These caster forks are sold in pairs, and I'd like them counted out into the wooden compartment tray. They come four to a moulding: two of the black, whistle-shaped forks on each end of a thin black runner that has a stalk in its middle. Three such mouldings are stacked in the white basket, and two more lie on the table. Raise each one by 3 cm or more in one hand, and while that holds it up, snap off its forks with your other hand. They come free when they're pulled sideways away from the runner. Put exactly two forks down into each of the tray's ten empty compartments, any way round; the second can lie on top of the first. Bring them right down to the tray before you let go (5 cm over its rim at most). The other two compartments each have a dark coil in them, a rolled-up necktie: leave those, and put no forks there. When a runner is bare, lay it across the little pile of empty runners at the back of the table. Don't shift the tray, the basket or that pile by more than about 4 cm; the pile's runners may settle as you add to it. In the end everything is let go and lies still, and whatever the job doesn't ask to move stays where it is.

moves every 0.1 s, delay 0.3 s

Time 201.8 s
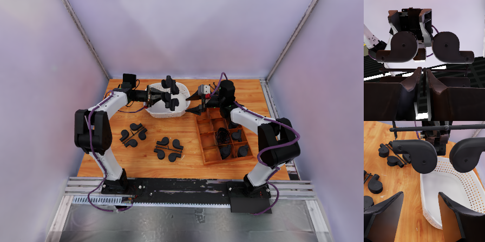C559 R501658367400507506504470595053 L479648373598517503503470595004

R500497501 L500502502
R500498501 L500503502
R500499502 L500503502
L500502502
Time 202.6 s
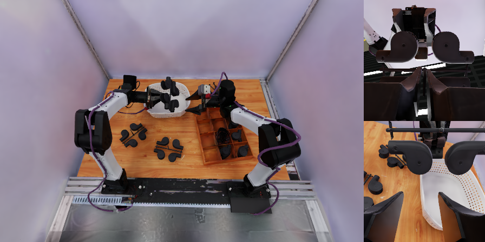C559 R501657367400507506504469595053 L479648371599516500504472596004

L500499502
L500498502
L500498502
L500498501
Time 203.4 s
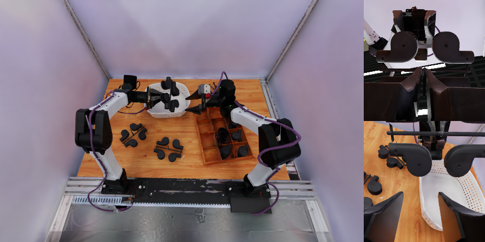C559 R501657367400506506504469595053 L479649372599516500504472596004

R480502499
R478502499
R478503501498502500500
R483505506497504500500
R485507508496504499500
R486508507496504499500
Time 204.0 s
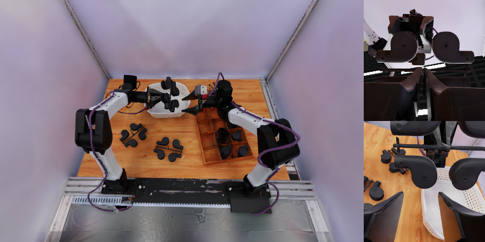C559 R496655365400505503501467595053 L479649372599516500504472596004

R488509507496504499500
R489509506496504499500
R489510506496503499500
R489509506496503499500
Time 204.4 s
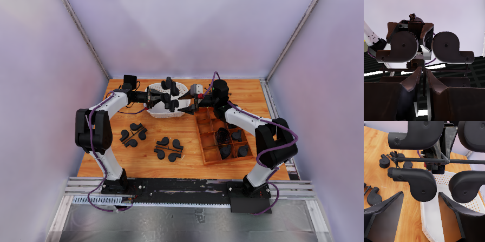C559 R491653365400504504502467594053 L479649372599516501504472596004

R491509506497503499500
R494510506497503499500
R496511506497503498500
R496511506497503498500
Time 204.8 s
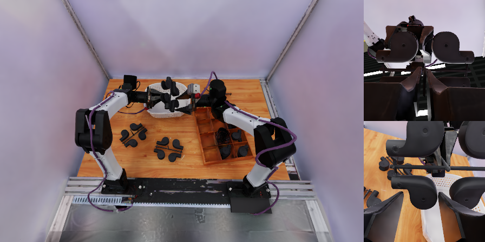C559 R489652365400504504503468595053 L479649372599516501504472596004

R496511506497503498500
R496511506497503498500
R497510505497502499500
R498509503
R501505502
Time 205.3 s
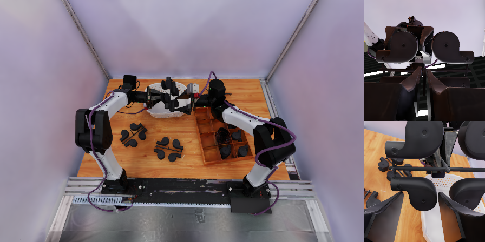C559 R488652365400504505503468595053 L479649372599516501504472596004

R502502500
R502499499
hold
hold
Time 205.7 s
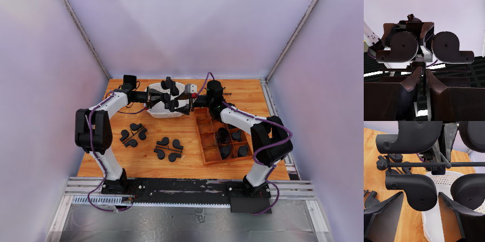C559 R487655366400505507505471595053 L479649372599516501504472596004

hold
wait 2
R500499499501500500460
R500500499501500500460
R500499499501500500460
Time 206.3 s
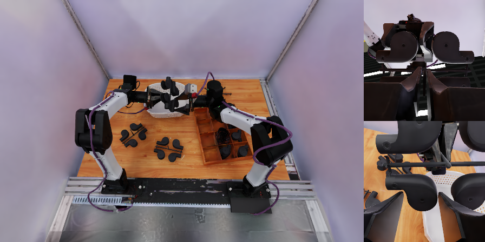C559 R487655366400505507505471596053 L479649372599516501504472596004

R501500499501500500460
R501500499501500500460
R501500499501500500460
hold
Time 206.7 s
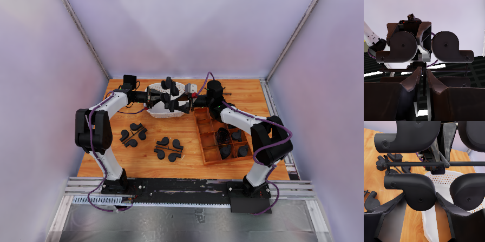C559 R487655366400505507505471596040 L479649372599516501504472596004

hold
R508514499
R515527499
R514527498
R518535499498499498490 L498496501
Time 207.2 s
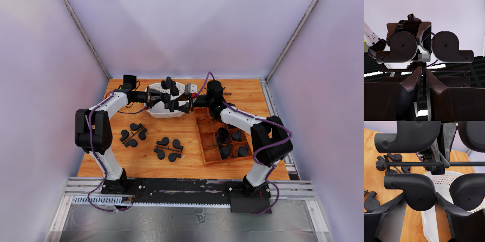C559 R487655366400505507505470595040 L479649372599516501504472596004

R522544500496499498490 L495493503
R533552504492500492490 L494493503499500497496
R542558508489502487490 L492493504499499497496
R537555506486501486490 L488493507498498497496
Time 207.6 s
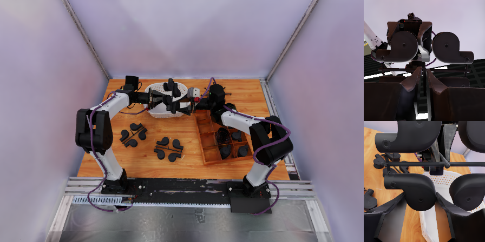C559 R489657366400502508507465594040 L481651371598519500505471595004

R538551505483502482490 L489494507499498497496
R535536505485502480490 L497496501
R527525504488501483490 L505497496
R534517510490503482490 L506499496
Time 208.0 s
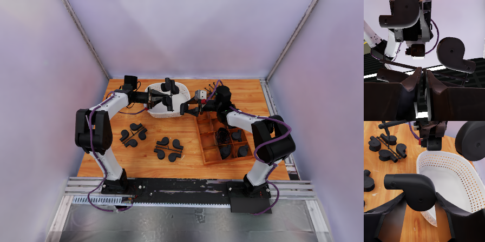C559 R500667369401510513509468594040 L479650372598517502503472596004

R539518510489505480490 L505500497
R533516507490504483490 L504501498
R537519509488505481490 L503501499
R540526507486506478490
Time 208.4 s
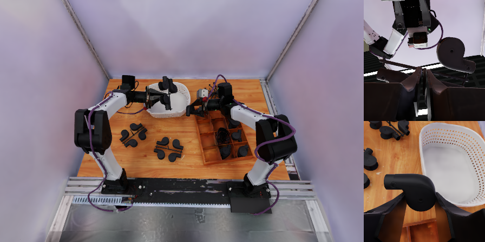C559 R508673372404526513506476597040 L478649373599516502502472596004

R533524506486505481490
R538524506486505480490
R541524505485505479490
R534521504487504482490
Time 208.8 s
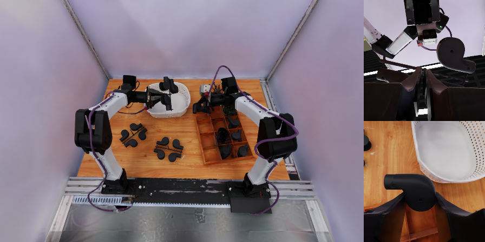C559 R518675376411542516509480598040 L479649372599515501503472596004

R539522505487505481490
R542524503486506480490
R535519503488504483490
R538522504487505482490
